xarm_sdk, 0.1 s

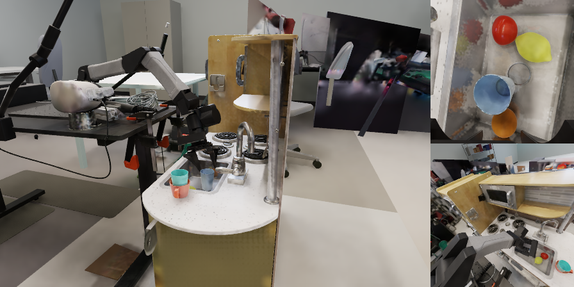R 568 -82 -18, 32 -27 -91, -94 -19 -27, 55. Camera 884 -943 389, -30 90 -32, 95 32 0
arm.set_servo_cartesian([567.9, -81.8, -17.5, -163.4, -18.6, -83.8])
arm.set_gripper_position(628)

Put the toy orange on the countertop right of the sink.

arm.set_servo_cartesian([566.0, -87.0, -24.5, -164.2, -18.2, -83.7])
arm.set_gripper_position(627)
